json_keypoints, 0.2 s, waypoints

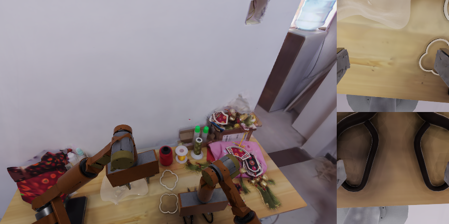R 496 -101 33, 0 0 -100, 14 -99 0, 70. L 560 122 134, 1 0 -100, 33 -95 0, 60. Base. Camera 291 -4 720, 75 3 -66, 2 -100 -2
{"right": {"points": [496.5, -100.4, 152.6, 489.9, -55.8, 32.5, 502.9, -145.3, 32.6]}, "left": {"points": [558.9, 121.9, 254.5, 573.4, 84.2, 134.6, 547.3, 160.1, 134.4]}, "base": [0.0, 0.0, 0.000]}

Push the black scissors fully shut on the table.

{"right": {"points": [496.6, -101.5, 144.1, 489.9, -56.7, 24.1, 502.9, -146.6, 24.2]}, "left": {"points": [558.8, 122.1, 254.4, 573.3, 84.3, 134.6, 547.3, 160.1, 134.3]}}
